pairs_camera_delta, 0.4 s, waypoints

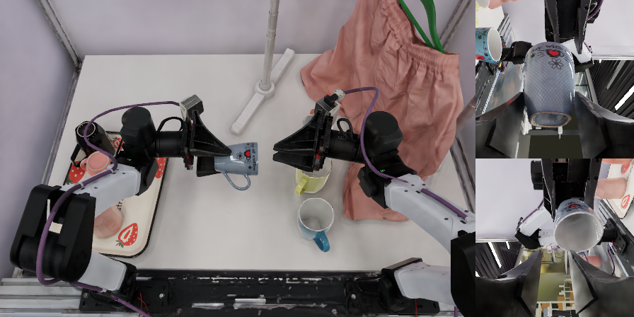R 85 -18 781, -97 -19 14, 3 51 86, 35. L -24 -1 813, 100 -1 -2, -2 -50 -86, 60. Camera 948, -3 -50 -87

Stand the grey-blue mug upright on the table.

R: position x=-59 y=+0 z=+4 rotation rx=-0.2 ry=+0.1 rz=-0.3 grip=-1 | L: position x=+0 y=+1 z=+0 rotation rx=-0.2 ry=-0.1 rz=+0.0 grip=-41
